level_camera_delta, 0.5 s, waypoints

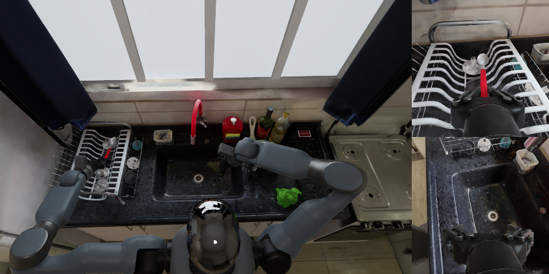R 41 1067 480, -43 90 9, 21 0 98, 102. L -557 1147 591, 7 69 72, 100 0 -10, 17. Camera 1232, 0 84 54, 100 0 0

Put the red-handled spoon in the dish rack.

R500500500500500500501 L502514504499502499483
